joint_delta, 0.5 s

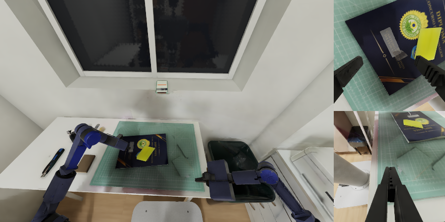R joints -90 58 79 -130 69 75 -52, 301 -151 78, 12 76 -64, 99 -14 1, 0. L joints 50 90 -66 -101 -20 105 -13, 482 273 75, 26 -26 -93, -36 -92 15, 82. Base. Camera 131 0 713, 72 1 -69, 1 -100 0

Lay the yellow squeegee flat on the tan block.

L335495760632307493342500 B500500500
